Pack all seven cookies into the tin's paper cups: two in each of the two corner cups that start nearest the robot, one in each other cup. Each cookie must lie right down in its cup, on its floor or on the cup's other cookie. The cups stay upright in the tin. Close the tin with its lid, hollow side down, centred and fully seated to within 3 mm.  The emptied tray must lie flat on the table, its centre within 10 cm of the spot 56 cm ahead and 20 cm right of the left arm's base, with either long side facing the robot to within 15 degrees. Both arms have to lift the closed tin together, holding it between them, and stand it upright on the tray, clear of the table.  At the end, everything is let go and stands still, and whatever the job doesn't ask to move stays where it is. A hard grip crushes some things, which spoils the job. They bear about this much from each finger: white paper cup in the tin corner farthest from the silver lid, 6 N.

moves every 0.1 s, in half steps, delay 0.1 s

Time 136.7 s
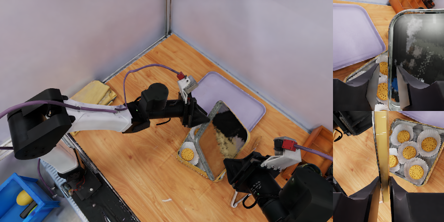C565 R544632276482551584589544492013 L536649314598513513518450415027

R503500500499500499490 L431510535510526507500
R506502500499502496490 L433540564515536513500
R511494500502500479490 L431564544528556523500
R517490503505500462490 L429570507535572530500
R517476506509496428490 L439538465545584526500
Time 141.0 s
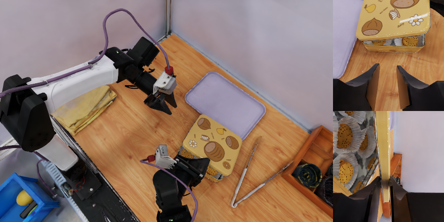C565 R533662281550534580527407523013 L508647318578543455450499413027

R487508495510500488490
R490512496507498485490
R490514496507496482490
R490512496509496483490
R490510496510496485490
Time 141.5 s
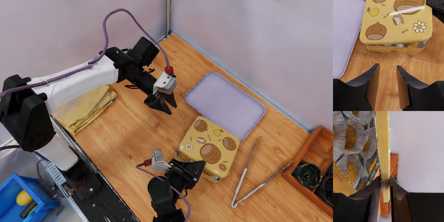C565 R531666280551528581519404521013 L508647318578543455450499413027

R490508496512498486490
R492510494514500489490
R492512494513500490490
R493514493510500493490
R494512494506498494490
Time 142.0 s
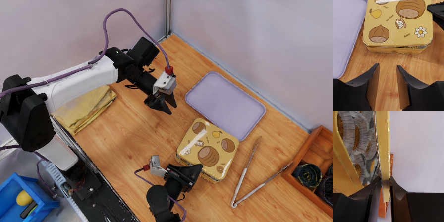C565 R529670278552520583511402516013 L508647318578543455450499413027

R496514496
R497510497
R497508500
R497506500
R497506500
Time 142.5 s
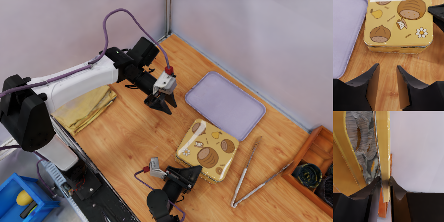C565 R529671278552516584510401513013 L508647318578543455451499413027

R497506500
R497506500
R497506500
R497504500
R497504500
R497504500
R497504500
R497504500
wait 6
R500502500497500500514
R501502499497500500509
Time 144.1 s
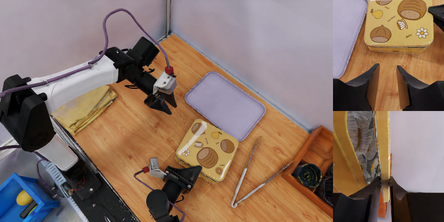C565 R529671277552516584509401514013 L508647318578543455451499413027

R499502493497502500508
R497498486
R489494469
R484492454504506502500
R481484451506508503500
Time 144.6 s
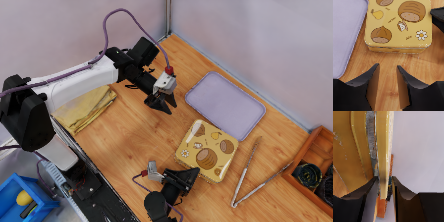C565 R527675275551520584507402519022 L508647318578543455451499413027

R484472457510508504500
R491464470513508505500
R499464479513508505500
R506468489511508506500
R510468493511508506500
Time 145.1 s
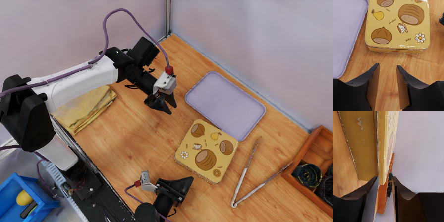C565 R522676268549520584506402520022 L508647318578543455451499413027

R511468497511508506500
R511468497511508506500
R511470497510508504500
R511470497510508504500
R509472497510506504500
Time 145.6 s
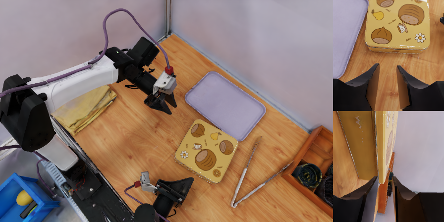C565 R522675268550520584507402519022 L508647318578543455451499413027

R506482497507504502500
R503494500
hold
hold
hold
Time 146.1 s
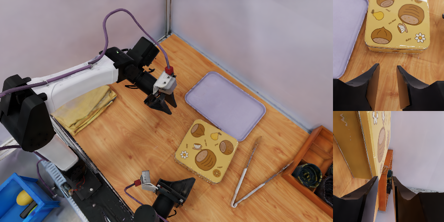C565 R523671267552517584509402515022 L508647318578543455451499413027

hold
R499504501
R500506500
R500506500
R500508500
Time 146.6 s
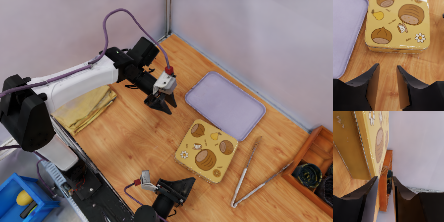C565 R522671268551516584509401513022 L508647318578543455451499413027

R500508500
R500508500
R500504500
hold
hold
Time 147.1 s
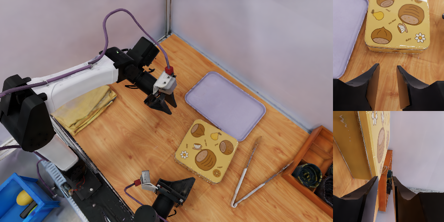C565 R522671268552517584508401514022 L508647318578543455451499413027

hold
R500518497490496515540 L507500504497494500540
R502536493481492529540 L513500507493488498540
R512532486477488560540 L520510503486476500540
R522516479478488587527 L520522492480470500521
R529496478481490607522 L516532479474464502516
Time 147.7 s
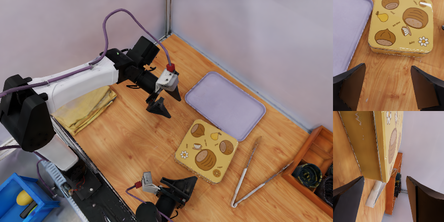C565 R524675267546529584520405522070 L509648320581541458457495410074

R525492477482488617510 L520520475476464501506
R519502479480484618500 L525512474477462499500
R512506483479482620500 L525514477476462498500
R504500493482478620500 L520522475476460498500
R498482504489478621500 L520522478476460498500
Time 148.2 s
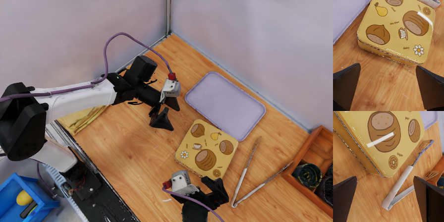C565 R537671264518554582573437525086 L511658314586540468477474406085

R497470514494476622500 L520520478476460498500
R495462518499474623500 L522516479477460497500
R497468523500472622500 L520518481477460497500
R498478521497472622500 L520518481479458498500
R505486520497474616500 L519518479479460498500
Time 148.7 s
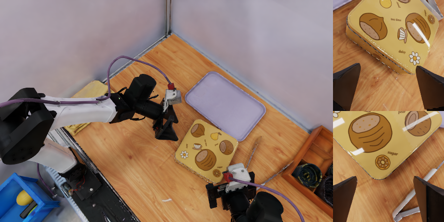C565 R548670267480555581596497527086 L513667307589540479499456410085

R514484523497478610500 L517520478479462498500
R516484523501482593500 L512522480483468500500
R518484522500484578500 L509522483486474500500
R510482516502488554500 L505520487492482500500
R508478514503490535500 L502522487496490501500
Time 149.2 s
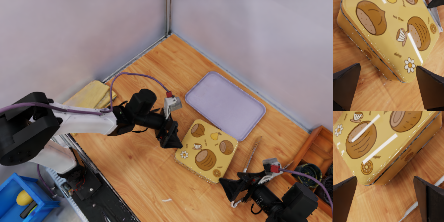C565 R557676271451539578583549527086 L515672302590541489516445418085

R498474507505492523500 L499516490500494500500
R496470507507492516500 L499512493
R494470506505494511500 L497508494
R497472506505494509500 L497508494
R498472507505494509500 L497508494
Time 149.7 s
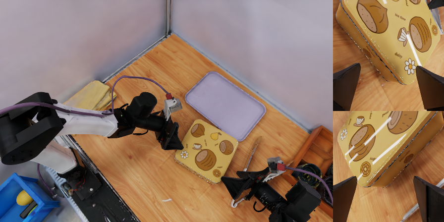C565 R558676272447535577577557528086 L515673302590542491519443420085

R498472507507494507500 L497508494
R498476504504496507500 L497506494
R496488498501498507500
R496496496
hold
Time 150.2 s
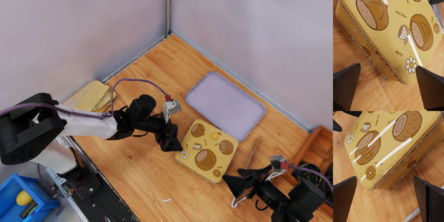C565 R558673273444531577575558531086 L514674301590542492519444420085

hold
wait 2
R489510500494502494500 L504500499
R477520502492506491500 L511500497
R469522513489514486500 L528496495502500496500
R465524525489520480500 L545494495503498494500
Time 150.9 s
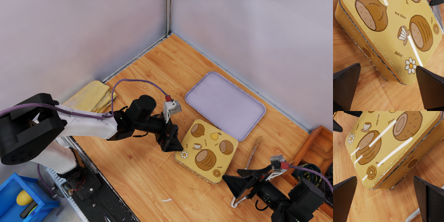C565 R557674273444532577575560529086 L515674300591542492519444419085

R465518533493522476500 L552494494502498493500
R475508543499524473500 L557488496503496492500
R488508537502520479500 L554478504504496490500
R494514528502516484500 L548476507504496490500
R484502521504506493500 L544462500503502486500
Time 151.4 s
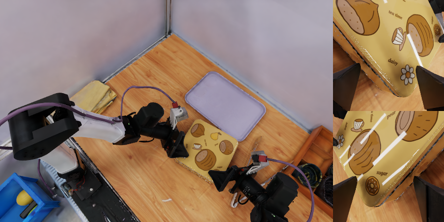C565 R549679277452542577581556519086 L520678296590543491519444419085

R463496513507496499500 L546450490502508482500
R449492507507488504500 L544442480501512477500
R436488506508482506500 L547434471501518475500
R438484507510482504500 L549430473502518473500
R439482509513482505500 L550426474502518470500
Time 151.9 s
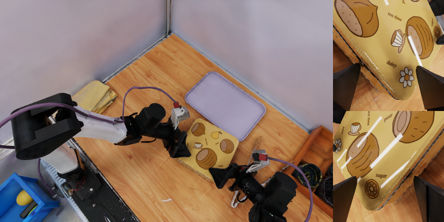C565 R550680278456542579582555516086 L521678296590543493520444419086

R440464510514480503500 L549410473504518469500
R440446513517480503500 L547392471504520469500
R442426514517480503500 L545378471504520469500
R443406519518480502500 L543364470504520469500
R443392519518480502500 L543352470504520466500
R446382521521480499500 L543348470504520466500
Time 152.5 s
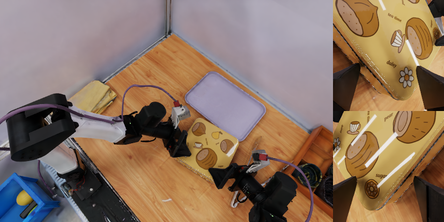C565 R549678278456543579582556515087 L522675297590543493521444420086

R447386520521480499500 L542358468504520469500
R443398516520478500500 L536368465502520470500
R440412516518478502500 L535380464501520472500
R439420514518478502500 L533390463501522472500
R442428514520478503500 L535398464501520472500
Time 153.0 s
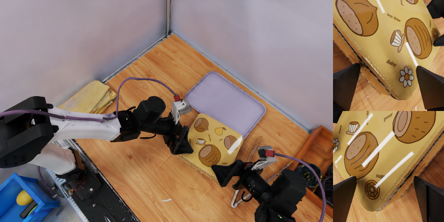C565 R550670279457543579582555515087 L522667297591541494520445419086

R442432514521478502500 L536400465502522470500
R444432517523478501500 L538400467502520470500
R443430519523478501500 L538400467502520470500
R444430517523478501500 L538400467504520469500
R443430519523478501500 L538400467504520469500
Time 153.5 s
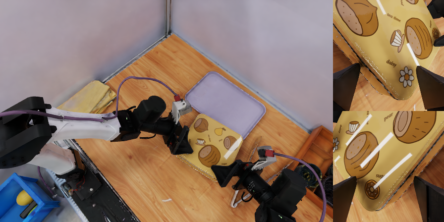C565 R550670278456544579582556514087 L522666297590542494521444420086

R443430519523478501500 L538400467504520469500
R444430520524478499500 L539398468504520469500
R454436533524480499500 L541408483502524470500
R462442547524480499500 L545418495502528473500
R473438576524484499500 L559420524502532473500
R479442597523486501500 L568428543501536475500
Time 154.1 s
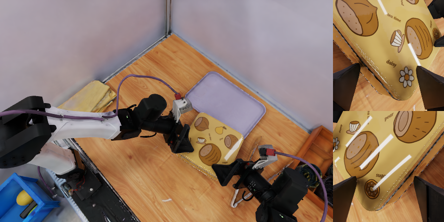C565 R551668280457543579582555515087 L523665299591542494521444420086

R483450610518490502500 L574436551501540477500
R483454616516492502500 L572438550500544480500
R483454618516492502500 L572436547499546479500
R482454620514494500500 L573436544499548479500
R479458620513494502500 L571440540498550480500
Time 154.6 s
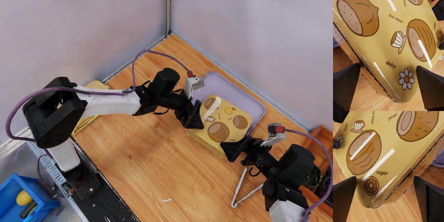C565 R559665299461540583584553513087 L534664320591541491517445418086

R475462618513494502500 L570446536495550483500
R473466620513494502500 L569450531493550484500
R469470618513494502500 L566456526490550484500
R465474617511494503500 L562460518489550486500
R461476615510494502500 L561464511488550484500
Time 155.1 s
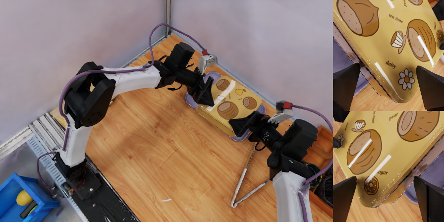C565 R569664318468539586585552508087 L546663342590540484509446416086

R452476604510494502500 L552464497486548486500
R446474591510492502500 L546464481485548487500
R435472568510490502500 L532462455483544488500
R429468556510488502500 L524456441482542487500
R423466541511486500500 L514456423482540487500
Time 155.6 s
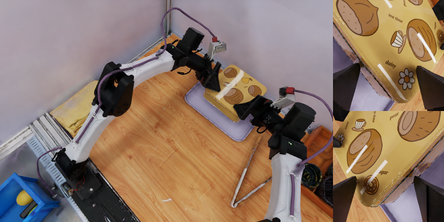C565 R576667332473539588585553502087 L554666357589540478504447415086

R421460536514484500500 L513448418483538485500
R420458532516484499500 L513448415483536483500
R421456534517484498500 L515444417483536483500
R423454535518484496500 L517442420485534481500
R423454535518482496500 L517442420485534481500
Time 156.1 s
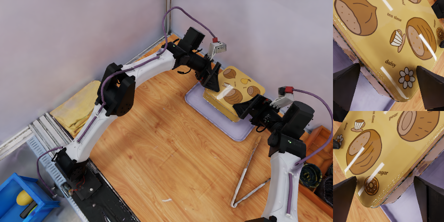C565 R576668332473541587584554500087 L553667357588542477504446416086

R423454535518482496500 L517442420486534480500
R423454535518482496500 L517442420486534480500
R423454535520482495500 L517444420486534480500
R423454535520482495500 L517444420486534480500
R424444536524484493500 L515438414488534479500
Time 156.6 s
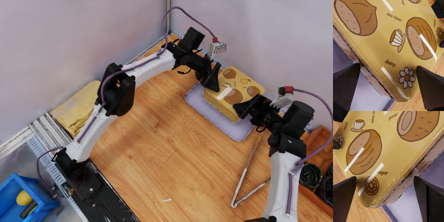C565 R576668332473542587584555500087 L553667357588542476503445416086

R428434538529486489500 L512432408489534477500
R420438529529484489500 L501438405488532479500
R413426522531482489500 L494426404491528479500
R410406522536480488500 L495410411495526474500
R415386526541480485500 L502404421501524472500
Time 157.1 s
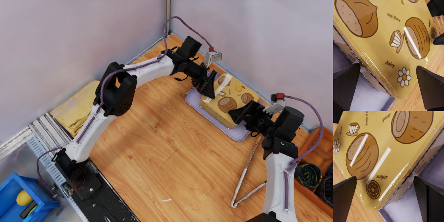C565 R574678330472546584583556497087 L549676352586544473505441419086

R421410534540480487500 L513428432499524473500
R424436536537480487500 L518462438496524476500
R426450541534480489500 L521472441493524479500
R426462538530480491500 L521474441492524480500
R427460531524482493500 L524468444492524483500
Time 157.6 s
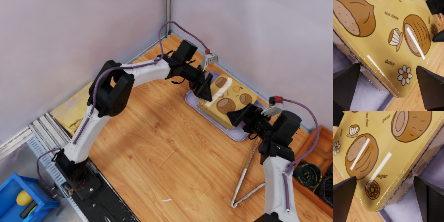C565 R573679329473542587584554500087 L548676351588542475503444417086

R427458525521484493500 L525464448492522486500
R429460518517486495500 L521472450486522491500
R430460514514486495500 L517480448485520495500
R430460514513486496500 L517478448485520495500
R432460515510486496500 L515478447485520495500
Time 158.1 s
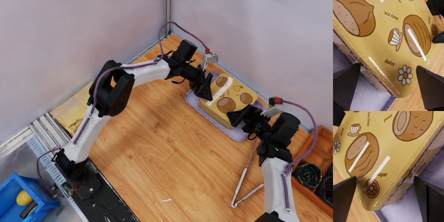C565 R573679330474539588585552502087 L548677352588541476503444417086

R432460515510486496500 L515478447485520495500
R432460515510486496500 L517478448486520494500
R432460515510486496500 L517478448486520494500
R432460515510486496500 L515478447486520494500
R435460515510486499500 L515480447486520494500
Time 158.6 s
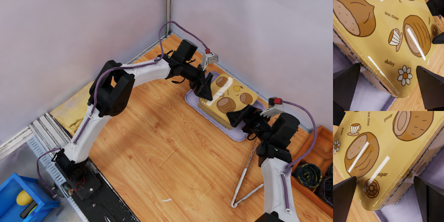C565 R573679329475539588586552501087 L548676352588541476503444417086

R436460517510486499500 L515480447487520493500
R436460517510486499500 L515480447487520493500
R450468512507490499500 L512486455489516494500
R464478509503492500500 L509494463490512496500
R492488497500498500500 L500500483494508497500
R519498485497502500500 L492506500499504499500
R522490479 L486498503
R523482475496500501500 L481490507497502500500
R524464461 L467470509
R528446451 L452454513
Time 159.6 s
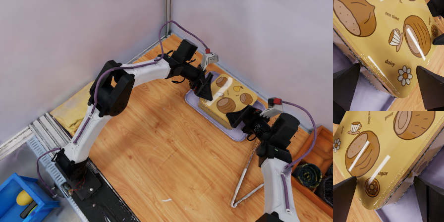C565 R572679328473540587585553502087 L548677352587542475504443418086

R534426431 L429434515
R540408420504504493500 L409412518
R534408414507506490500 L395400515506502494500
R529416414509504489500 L394396507506502492500
R523438434509504489500 L414416497506504492500
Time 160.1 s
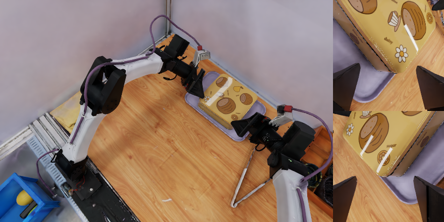C565 R573671315471543585583556500087 L537672353586543474505441419086

R519454454509504489500 L434438489503504494500
R523472478509504489500 L456462489502504496500
R524480488507504490500 L468472492
R528480495509504489500 L475472497
R530480496509504489500 L477466499503502494500
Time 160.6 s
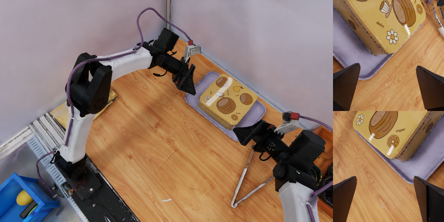C565 R571666308470543585582557500087 L530666352587543474505442419086

R530480496509506489500 L480464500503502494500
R531480498509506489500 L480466500503502494500
R528480498507506490500 L484466501503502494500
R523478501506504492500 L487472504
R511484503504504493500 L491488503
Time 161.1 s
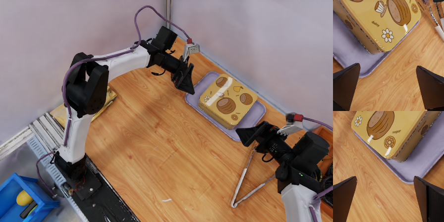C565 R574665307472541587584555501087 L528663352587541474502443418086

R503494503 L497502500
L501510499
R499508501 L501510499
R496510501 L501510499
R494508500 L503510500
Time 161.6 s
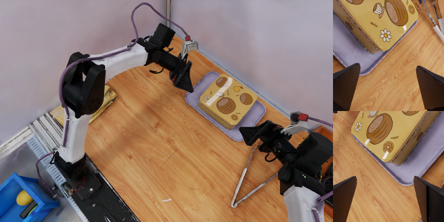C565 R576662308475540588586552501087 L527661352588541474502443418086

R494508500 L503508500
R496508498 L501508501
R496508498 L501508501
R499508499 L501508501
R499506499 L501508501
R499506499 L500508503
R499506499 L500508503
R499504499 L501508501
R499504499 L501508501
R499504499 L501508501
R499504499 L500508503
R499506499 L500506503
R497504500
R497504500
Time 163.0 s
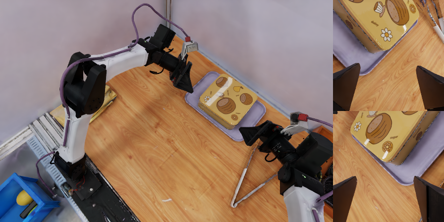C565 R576663308475540588586552501087 L527662352587541473502443418086

R499504499
R500504500
hold
hold
hold
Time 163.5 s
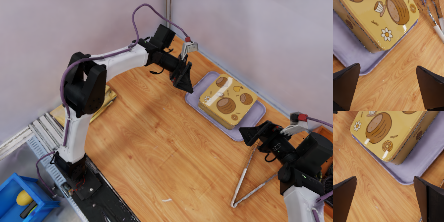C565 R576663307475541588585552500087 L527662352587541473502443418086

hold
hold
hold
hold
hold
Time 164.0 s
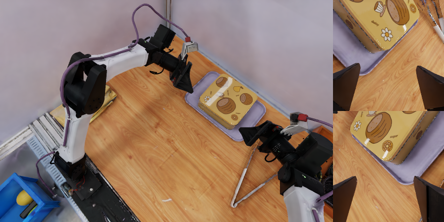C565 R576663307475541588585552500087 L527662352587541473502443418086

hold
hold
hold
hold
hold
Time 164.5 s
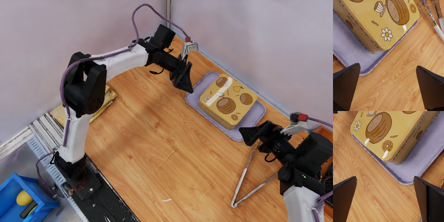C565 R576663307475541588585552500087 L527662352587541473502443418086

done
